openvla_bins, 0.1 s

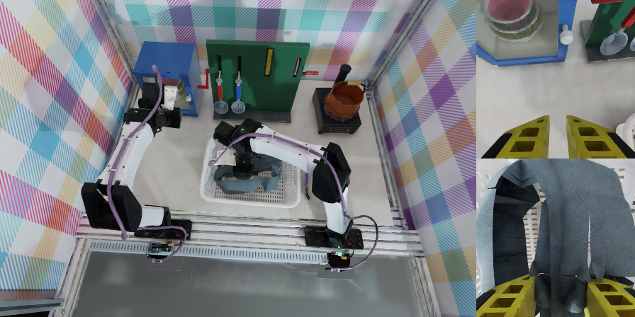R 17 41 911, -2 44 90, 6 -89 45, 36. L -228 -153 902, 10 -21 97, 99 13 -7, 14. Camera 944, 0 -46 -89

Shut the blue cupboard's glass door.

129 130 130 127 129 127 55 128 128 128 128 128 128 39
